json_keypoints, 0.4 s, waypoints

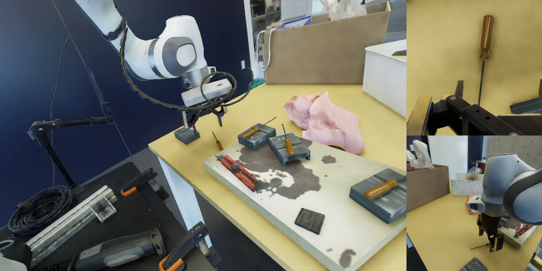R 584 165 50, 3 0 -100, -95 30 -2, 87. Camera 294 -361 377, 39 78 -49, 81 -55 -22
{"arm": {"points": [581.2, 165.2, 170.2, 635.1, 149.2, 51.5, 533.6, 181.5, 48.9]}}

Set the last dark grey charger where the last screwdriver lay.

{"arm": {"points": [547.9, 268.9, 167.6, 601.5, 268.7, 47.6, 494.5, 268.8, 47.6]}}
